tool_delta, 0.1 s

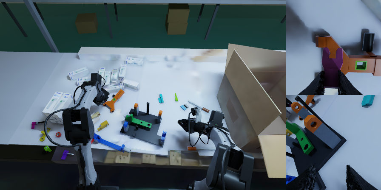R 214 746 400, -70 46 56, 71 54 45, 37. L -262 783 578, 3 94 33, 62 -28 73, 17. Camera 872, -1 78 62, 100 1 0

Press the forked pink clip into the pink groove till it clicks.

R500500500500500500499 L466520460493486492483
